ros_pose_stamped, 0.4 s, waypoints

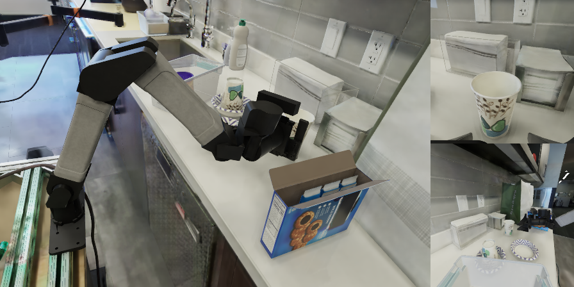R 544 -34 71, 87 47 -11, 48 -88 3, 74. Camera 111 -522 463, 35 75 -56, 92 -37 9
pose: {position: {x: 0.5440, y: -0.0338, z: 0.0709}, orientation: {x: -0.718, y: -0.192, z: -0.650, w: 0.156}}
gripper: {position: 0.0740}

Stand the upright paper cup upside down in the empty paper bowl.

pose: {position: {x: 0.5537, y: -0.0246, z: 0.0345}, orientation: {x: -0.727, y: -0.198, z: -0.635, w: 0.170}}
